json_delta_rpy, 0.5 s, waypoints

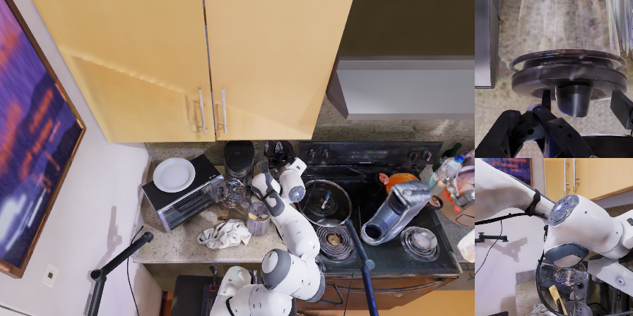R 651 -235 362, 89 7 -46, -7 100 1, 60. Camera -254 -26 1528, 61 0 -79, 0 -100 0

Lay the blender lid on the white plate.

{"arm": {"position": {"x": 23.2, "y": -5.6, "z": -0.6}, "rotation": {"roll": 0.0, "pitch": -2.2, "yaw": -0.7}, "grip": 0.71}}
